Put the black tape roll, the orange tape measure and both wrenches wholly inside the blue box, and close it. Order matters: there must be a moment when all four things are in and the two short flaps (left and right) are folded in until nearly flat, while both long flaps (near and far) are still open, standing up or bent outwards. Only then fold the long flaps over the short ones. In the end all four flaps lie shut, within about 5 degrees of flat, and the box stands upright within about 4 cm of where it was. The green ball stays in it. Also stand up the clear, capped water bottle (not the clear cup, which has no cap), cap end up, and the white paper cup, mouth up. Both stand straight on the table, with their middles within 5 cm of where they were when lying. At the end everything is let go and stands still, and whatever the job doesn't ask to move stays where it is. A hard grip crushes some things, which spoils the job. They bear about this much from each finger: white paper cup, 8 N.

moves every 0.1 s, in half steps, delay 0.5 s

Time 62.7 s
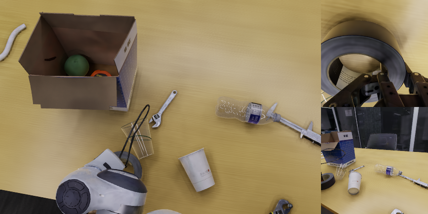C569 R452740290500597526400500500027e522602219

hold
hold
hold
hold
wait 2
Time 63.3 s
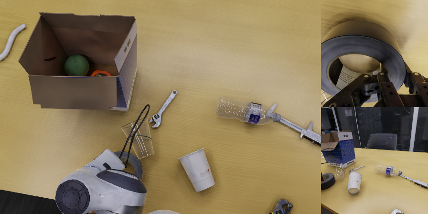C569 R453740290500597526400501500027e522602219

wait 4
R497480501
R497462501
R498424499
R499392497
R501366503499500502490
R503352509
R504350520501500503490
R500352527499500504490
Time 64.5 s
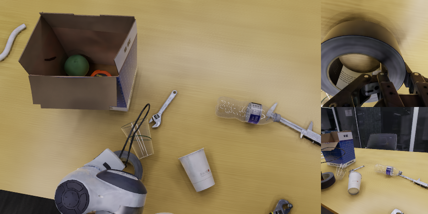C569 R453737291500596527400500500027e522601216

R492356531496500505490
R487358536496500507490
R486360539495500509490
R484360539493500510490
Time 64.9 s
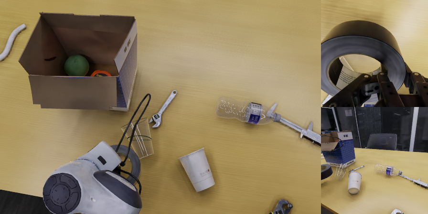C569 R452719292500596527400499502027e524597202

R481362540493500510490
R481362540493500510490
R477364545492500512490
R476366549492498512490
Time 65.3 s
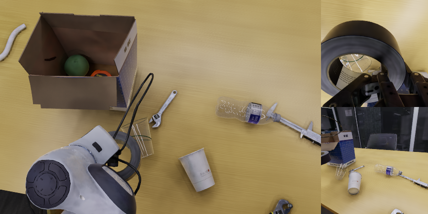C569 R453697296500595530400499504027e526596190

R469372566490498512490
R465380579490498512490
R457410596489498513490
R453436609489498513490
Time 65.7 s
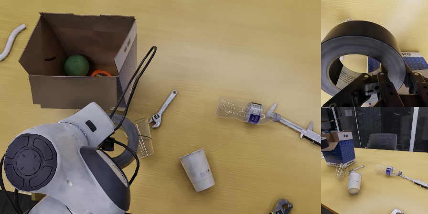C569 R453676301498595531400496508027e528596187

R456460614490498512490
R455480622491498508490
R452492625491498508490
R450500625491500508490
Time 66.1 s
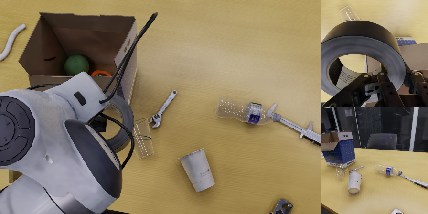C569 R451655306496595532401492510027e528596189

R447510624491502508490
R443518622491502508490
R441524620493502508490
R442536618493502510490
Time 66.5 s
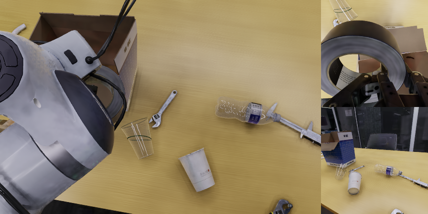C569 R447646318492595531401489511027e525597202

R443546616493502510490
R446554611493502508490
R449570603493502508490
R451580596493504508490
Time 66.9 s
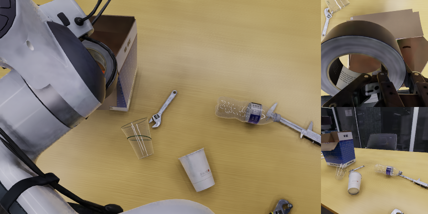C569 R443645332491595531402487512027e522601217

R457584585494504506490
R467572571496502505490
R473562567498502506490
R478554562
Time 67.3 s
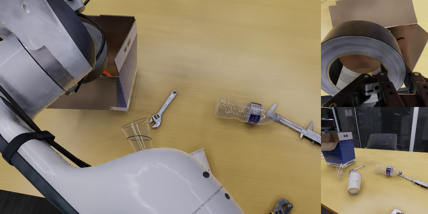C569 R437648343489595530402484513027e518607229

R481548561
R481546559
R483546555
R484544552
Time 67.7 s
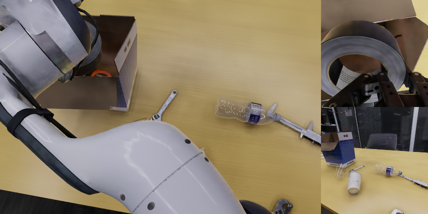C569 R432657352487595528403483515027e514615239

R487544548
R488542544
R488542544499500504490
R491542541
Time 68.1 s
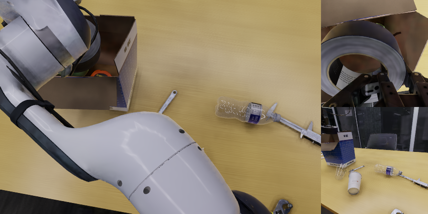C569 R430661357487595528403482515027e511620243

R493538536
R494536532
R495534528
R496532526
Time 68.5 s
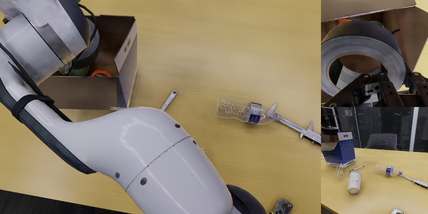C569 R429663360486595529403481516027e510623246

R496532526
R497530522
R497522518
R496512511
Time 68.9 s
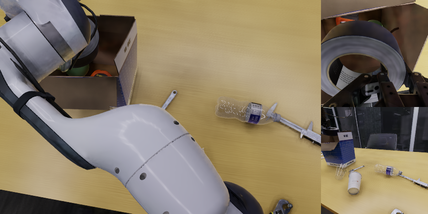C569 R428664361485595528403480516027e509624247

R496500505
R498492499
R501492498
R501496496
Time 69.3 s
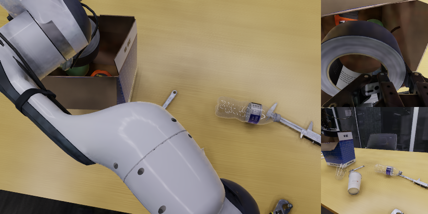C569 R428667364485595528403480517027e508627249

R504500495
R504502495
R504502495
R504502495
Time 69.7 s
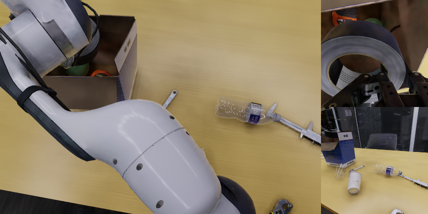C569 R427668365485595528403480516027e507629250

R504502495
R504502495
R505516497
R505532497
R504544499
R506550500
R506552500
R507552498
R507550498
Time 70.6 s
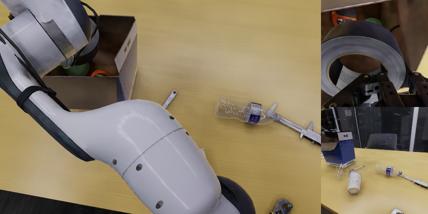C569 R427669365485595528403480515027e507629250

R506550495
R506552495
R504554493
R504560493
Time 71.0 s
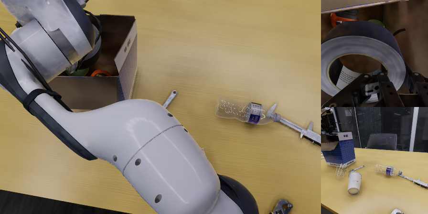C569 R427677366485595528403480515027e508628250

R502566492501506504490
R502574494501508504490
R500578494500508506490
R500556494501508504490
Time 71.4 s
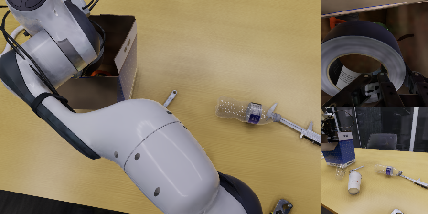C569 R427685366485595528403480514027e509628251

R495550496503508505490
R492542498503508505490
R492540500503506505490
R494530500503506505490
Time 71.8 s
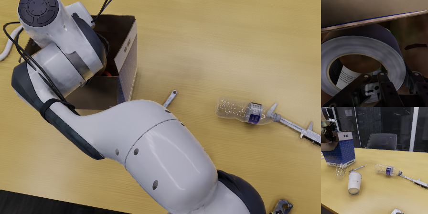C569 R428696366484595528403480514027e510628251

R493528502503506505490
R491524503501506504490
R491522503501506504490
R490522505501506504490
